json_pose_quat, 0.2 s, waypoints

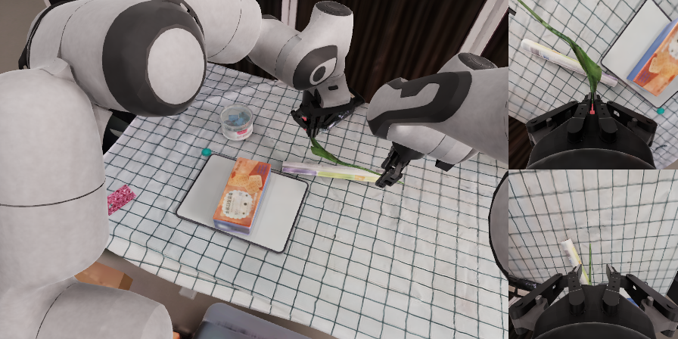R 570 -85 130, 0 17 -99, -100 4 0, 50. L 637 114 129, 0 -1 -100, -62 79 0, 3. Camera -3 0 795, 55 24 -80, 40 -92 -1
{"right": {"position": [0.570, -0.085, 0.130], "rotation": [0.060, -0.690, 0.719, 0.060], "gripper": 0.050}, "left": {"position": [0.637, 0.114, 0.129], "rotation": [0.003, 0.327, -0.945, 0.002], "gripper": 0.003}}

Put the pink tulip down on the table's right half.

{"right": {"position": [0.578, -0.083, 0.118], "rotation": [0.061, -0.690, 0.719, 0.059], "gripper": 0.042}, "left": {"rotation": [0.003, 0.327, -0.945, 0.001], "gripper": 0.000}}
